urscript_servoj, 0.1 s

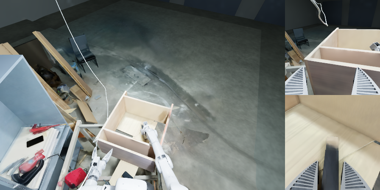R joints -11 4 -28 -44 17 -46 -5, 706 -20 12, 55 17 -82, 33 -94 3, 56. L joints 127 -4 -9 -163 -4 17 -5, 338 273 291, 93 4 -37, 3 -100 -3, 119. Camera -86 -40 1438, 67 5 -74, 10 -99 3
servoj([-0.1944, 0.0681, -0.4962, -0.7729, 0.2906, -0.8002, -0.0815]) # right
rq_move(136) # right
servoj([2.2237, -0.0726, -0.1507, -2.8392, -0.0743, 0.2976, -0.0845]) # left
rq_move(3) # left

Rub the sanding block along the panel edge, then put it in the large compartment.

servoj([-0.1975, 0.0650, -0.4948, -0.7819, 0.2913, -0.8085, -0.0836]) # right
rq_move(130) # right
